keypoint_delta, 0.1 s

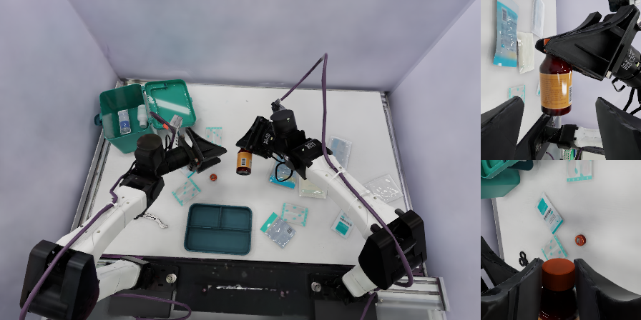R 12 677 340, -57 62 54, 71 70 -5, 28. L -65 647 294, 82 24 51, 29 -96 -2, 72. Camera 866, 0 92 39, 100 0 0

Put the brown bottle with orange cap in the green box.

R500500500520519499479479502 L505513494503504493510496487
